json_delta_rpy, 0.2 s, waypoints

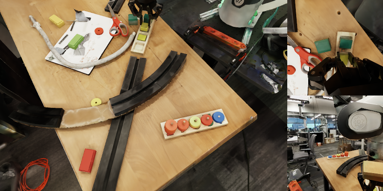R 332 -233 35, 0 0 -100, -54 84 0, 27. Camera 781 219 606, -31 -33 -89, -71 70 -1

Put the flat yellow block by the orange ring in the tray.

{"arm": {"position": {"x": 0.1, "y": 0.2, "z": 0.0}, "rotation": {"roll": 0.0, "pitch": 0.0, "yaw": -0.1}, "grip": 0.00}}
